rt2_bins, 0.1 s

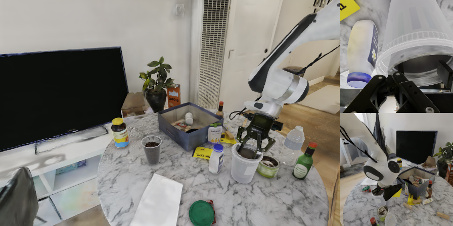R 426 30 132, 2 60 -80, -100 3 0, 53. Camera 264 596 583, 65 -61 -46, -69 -72 -2

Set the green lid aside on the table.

0 128 128 135 128 128 128 103
